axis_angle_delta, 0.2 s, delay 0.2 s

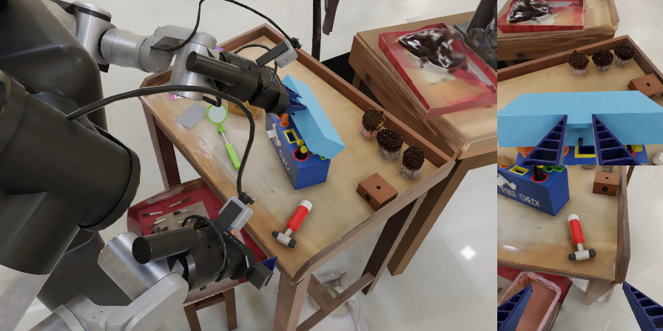R 233 -229 107, 79 11 -60, 14 -99 1, 103. L 509 -56 181, 79 -30 -54, -36 -93 0, 30. Camera -23 -537 853, 39 48 -79, 78 -63 0

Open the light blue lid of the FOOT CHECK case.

left position: 6.1 -2.3 0.4; rotation: -0.18 -0.97 0.17 0.3; gripper: 2.3
